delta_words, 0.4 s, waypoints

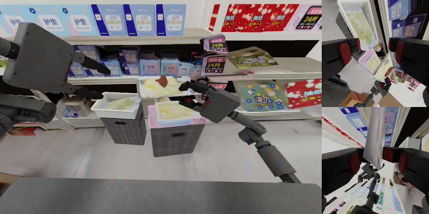R 97 328 511, -87 -26 41, -24 96 11, 3. L -301 294 489, 28 72 64, 33 -70 64, 106. Base. Camera 1046, 0 68 73, 100 0 0

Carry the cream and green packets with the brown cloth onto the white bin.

R right 0 tipaway 0 close 3 L right 0 tipaway 0 B499508523
